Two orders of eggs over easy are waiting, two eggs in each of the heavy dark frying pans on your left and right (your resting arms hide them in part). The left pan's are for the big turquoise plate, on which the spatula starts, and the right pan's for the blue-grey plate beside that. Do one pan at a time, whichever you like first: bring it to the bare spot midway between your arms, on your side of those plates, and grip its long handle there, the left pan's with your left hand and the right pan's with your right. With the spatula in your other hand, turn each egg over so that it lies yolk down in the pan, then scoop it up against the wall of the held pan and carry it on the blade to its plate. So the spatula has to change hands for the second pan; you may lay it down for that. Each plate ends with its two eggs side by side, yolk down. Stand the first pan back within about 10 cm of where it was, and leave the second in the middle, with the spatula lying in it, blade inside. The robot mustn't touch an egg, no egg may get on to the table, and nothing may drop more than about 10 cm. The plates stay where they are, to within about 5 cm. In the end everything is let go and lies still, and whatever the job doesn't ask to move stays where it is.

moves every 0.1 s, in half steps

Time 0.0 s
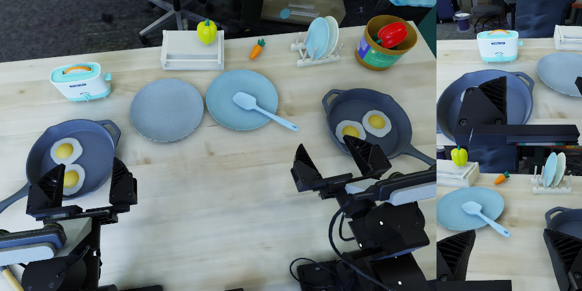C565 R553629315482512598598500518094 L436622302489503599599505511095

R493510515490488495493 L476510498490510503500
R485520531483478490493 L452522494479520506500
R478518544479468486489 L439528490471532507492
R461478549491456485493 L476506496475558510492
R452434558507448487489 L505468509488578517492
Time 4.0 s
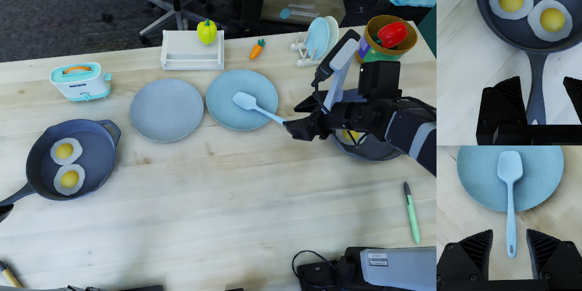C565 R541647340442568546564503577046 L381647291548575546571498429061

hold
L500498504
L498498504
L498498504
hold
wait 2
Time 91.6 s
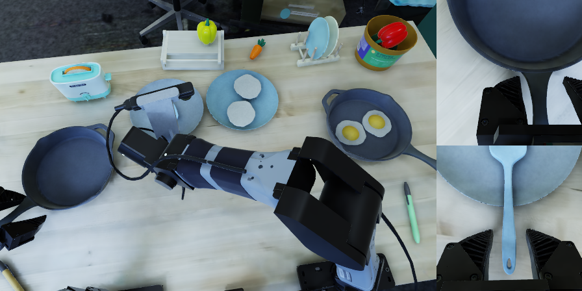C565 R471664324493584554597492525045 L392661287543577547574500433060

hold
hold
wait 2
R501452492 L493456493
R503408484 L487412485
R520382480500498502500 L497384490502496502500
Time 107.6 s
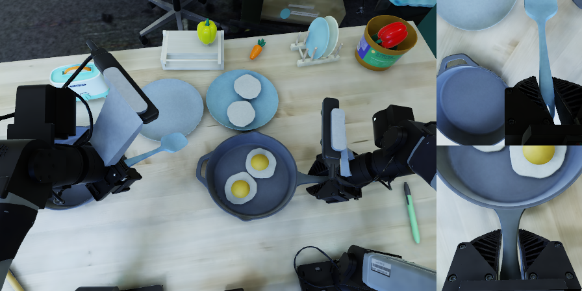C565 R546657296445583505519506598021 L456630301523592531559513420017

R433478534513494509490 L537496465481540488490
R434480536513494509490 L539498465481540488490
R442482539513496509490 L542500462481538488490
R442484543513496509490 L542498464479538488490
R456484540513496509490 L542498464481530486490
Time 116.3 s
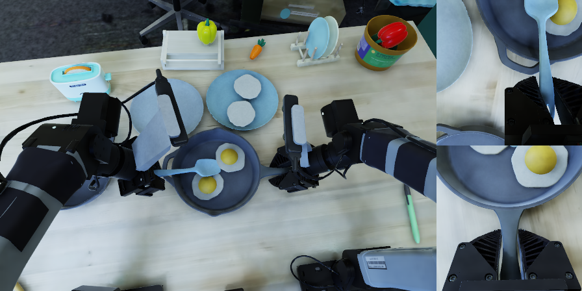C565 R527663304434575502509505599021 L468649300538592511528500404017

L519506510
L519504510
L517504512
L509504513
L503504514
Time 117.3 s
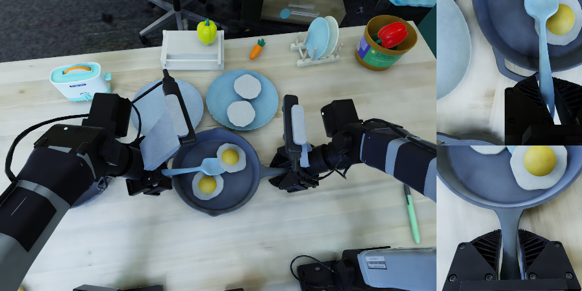C565 R527663304434575502509505599021 L471650300539591512529500404017

L497502506
L498502504
hold
hold
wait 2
L510502503500500498490
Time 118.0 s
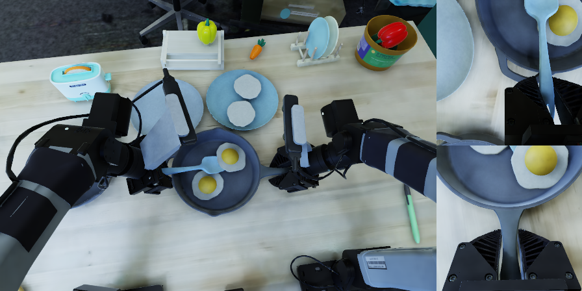C565 R527663304434575502509505599021 L471650301538591513529501404017

L521502508500500496490
L531506511501500492490
L537506511503500490490
L541508512503500488490
L543508510503500486490
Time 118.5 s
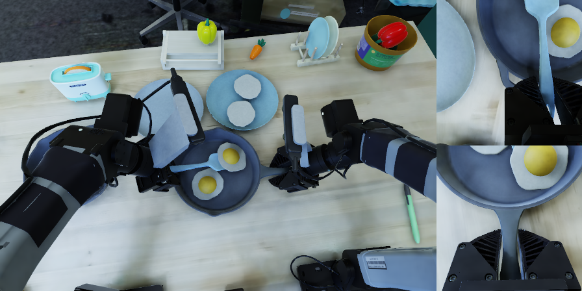C565 R527663304434575502509505599021 L476652303540590515529503404017

L547508512501500484490
L547506512502500482490
L535508507504502476490
L524510502507502470490
L514504497509502465490
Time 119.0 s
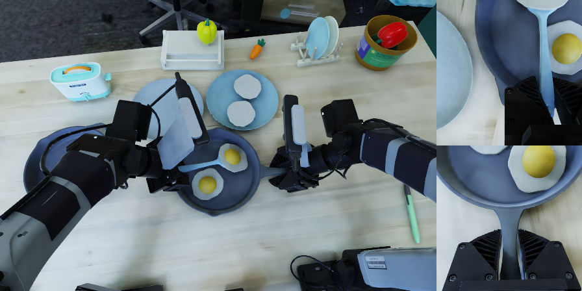C565 R527663304434575502509505599021 L480657304547587517531502405017

L510492499512504459490
L506480497514504459490
L502470496518504461490
L484460480517498473490
L463456464512492483490
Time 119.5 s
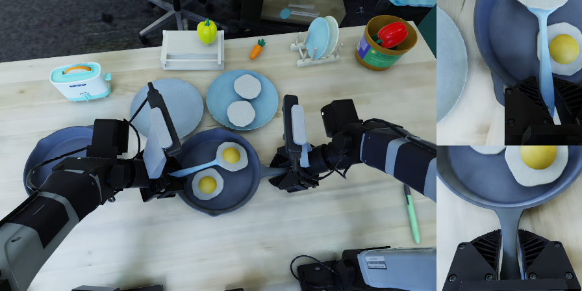C565 R527663304434575502509505599021 L478657303561576523535500406017

L448454453509488491490
L445458443503488492490
L450460431498490496490
L457458426494492497490
L463450422489494507490
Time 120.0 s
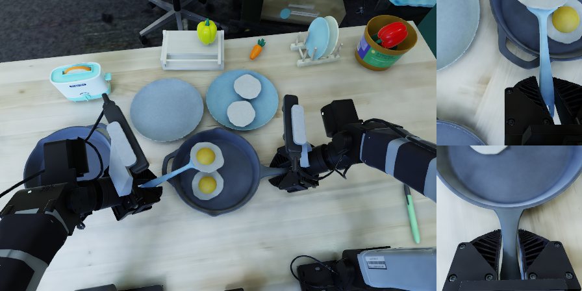C565 R527663304434575502509505599021 L464651295555576534548505412017

L463446418483494514490
L463442420478494524490
L456432428477492530490
L469448445482496520490
L484468454487498511490
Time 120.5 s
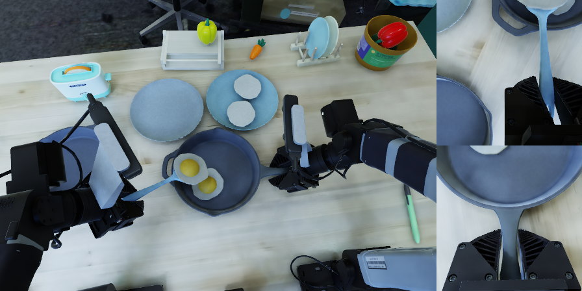C565 R527663304434575502509505599021 L457643286542586529552504415017

L495484465490500503490
L500482476
L501478484
L503476490
L503476494
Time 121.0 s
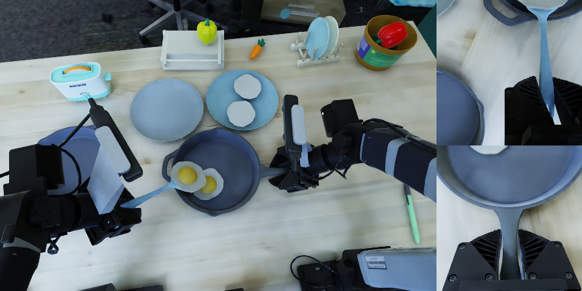C565 R527663304434575502509505599021 L457643283540588525552501415017

L504482498
L504490498
L504496498
L504498500
L504498502
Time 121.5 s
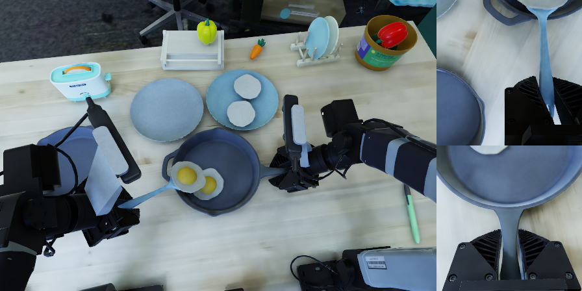C565 R527663304434575502509505599021 L456641282540588526552502414017

L504496504
L504496504
L504498502
L504498502
hold
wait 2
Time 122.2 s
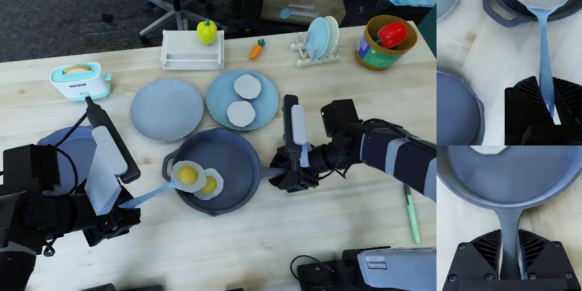C565 R527663304434575502509505599021 L457641282541587526552501414017

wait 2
L502494502495502508490
L502490502491502513490
L502486504486500519490
L494494501482496524490
L488500499477492530490
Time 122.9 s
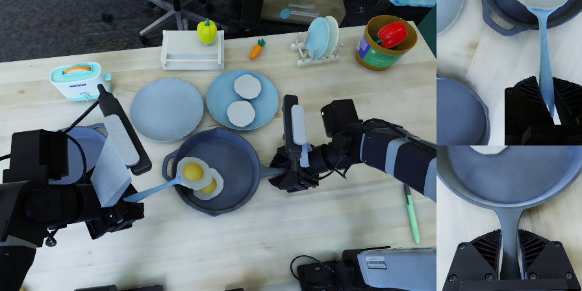C565 R527663304434575502509505599021 L460636284538590523547502412017

L484500499477492532490
L484496501477490534490
L484494501479490534490
L486492501479490534490
L484492501479488536490
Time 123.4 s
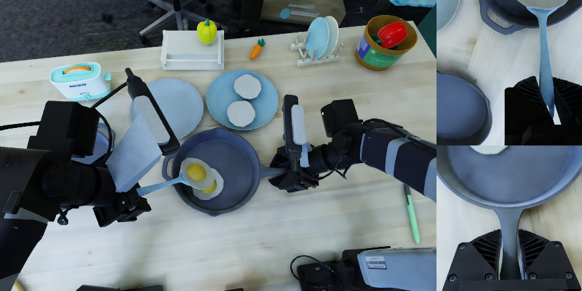C565 R527663304434575502509505599021 L463632285526596513546500411017

L484490501479488536490
L484490501480490538490
L484490501480490538490
L486490503480490538490
L482498502485490533490
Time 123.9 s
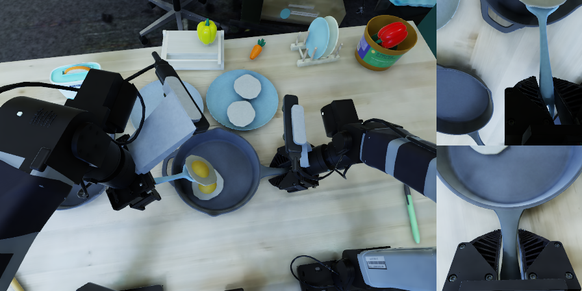C565 R527663304434575502509505599021 L466627288513599505547498412017

L480504500489490527490
L482508500494492518490
L489506507499494512490
L497512514503496506490
L504516518506496503490
